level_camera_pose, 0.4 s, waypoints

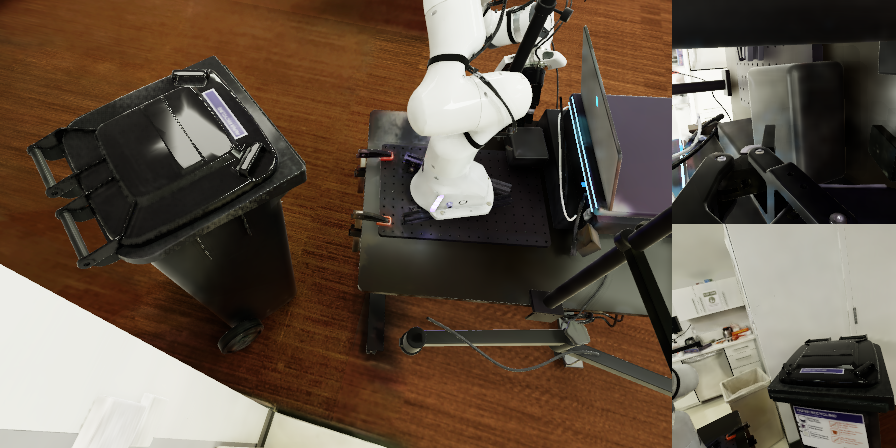R 551 999 847, -16 43 -89, 9 90 42, 70. Camera 1049, 0 89 46, 100 1 0
R638750462484543411509590542070

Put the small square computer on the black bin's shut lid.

R636752458484544412509590543070
